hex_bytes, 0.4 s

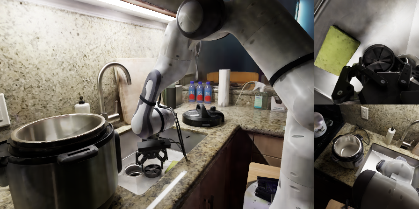R -37 498 768, 4 100 -2, -99 4 -16, 86. Camera 354, -1 23 97, 100 3 0

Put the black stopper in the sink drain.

7BF8895F17F47F78517BA
